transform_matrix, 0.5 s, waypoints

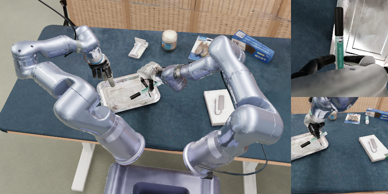R 403 110 73, -14 -9 -99, 77 61 -17, 14, tips 16 98 104, 5 113 138, -6 84 88, -24 75 84, -40 78 72. L 367 256 121, -42 -52 -74, 73 29 -62, 44, tips -17 90 121, -6 126 144, 6 79 94, 21 77 75, 36 81 62. Camera -469 -31 1137, 61 11 -78, 17 -99 0
right matrix: -0.616 0.775 -0.141 0.403 0.787 0.610 -0.090 0.110 0.017 -0.167 -0.986 0.073; gripper: 0.014; thumb: 0.016 0.098 0.104; index: 0.005 0.113 0.138; middle: -0.006 0.084 0.088; ring: -0.024 0.075 0.084; little: -0.040 0.078 0.072
left matrix: -0.539 0.729 -0.422 0.367 0.802 0.292 -0.521 0.256 -0.257 -0.619 -0.742 0.121; gripper: 0.044; thumb: -0.017 0.090 0.121; index: -0.006 0.126 0.144; middle: 0.006 0.079 0.094; ring: 0.021 0.077 0.075; little: 0.036 0.081 0.062

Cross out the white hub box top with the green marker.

right matrix: -0.745 0.659 -0.102 0.394 0.616 0.621 -0.486 0.001 -0.257 -0.425 -0.868 0.177; gripper: 0.000
left matrix: -0.696 0.442 -0.566 0.377 0.616 -0.038 -0.787 0.136 -0.369 -0.896 -0.246 0.151; gripper: 0.050; index: -0.006 0.125 0.143
